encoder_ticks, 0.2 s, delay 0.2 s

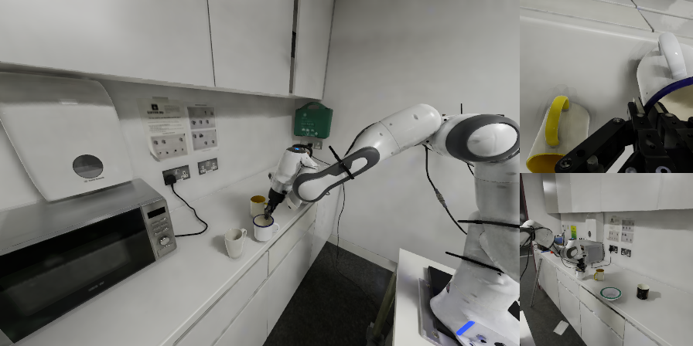R joints 6 19 10 -109 -6 146 8, 678 188 92, 31 8 -95, -20 98 2, 10. Camera 300 699 551, 60 -72 -36, -77 -64 0
2118,2263,2162,812,1983,3712,2143,10

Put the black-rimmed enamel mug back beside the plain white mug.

2136,2290,2147,821,1949,3744,2181,0
